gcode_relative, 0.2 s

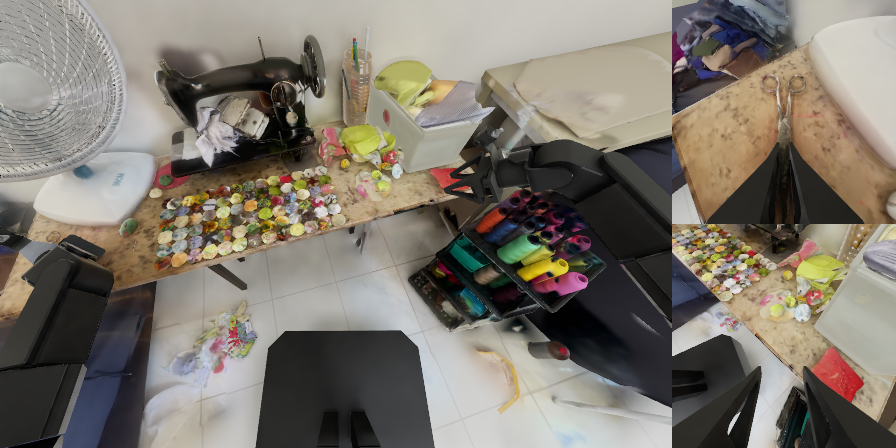R 555 -241 100, 36 64 -69, 87 -49 0, 48. L 410 631 14, 33 72 -61, 91 -42 1, 11. Base. Camera 217 24 500, 50 0 -87, 0 -100 0

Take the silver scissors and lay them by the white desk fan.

T1 G91 G1 X0.0 Y0.0 Z0.0 A0.0 B0.0 C0.0 S48.9
T2 G91 G1 X1.2 Y0.5 Z0.5 A0.0 B0.0 C0.0 S0.0
